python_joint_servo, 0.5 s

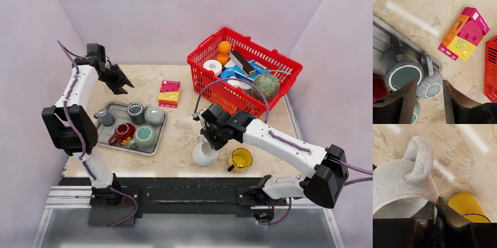R joints 47 79 62 -53 1 6, 183 -102 138, 24 24 -94, 66 -75 -2, 7. L joints 4 109 101 -53 14 -36, 447 277 183, 46 -22 -86, 48 -75 45, 37. Camera -108 11 855, 48 0 -88, 0 -100 0
right.servo_j([0.828, 1.374, 1.087, -0.917, 0.018, 0.107])
right.gripper.move(0.007)
left.servo_j([0.078, 1.907, 1.757, -0.918, 0.250, -0.626])
left.gripper.move(0.037)

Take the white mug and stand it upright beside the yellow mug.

right.servo_j([0.962, 1.463, 1.096, -1.033, 0.322, 0.144])
right.gripper.move(0.000)
left.servo_j([0.006, 2.214, 2.148, -1.311, -0.047, -0.618])
left.gripper.move(0.036)
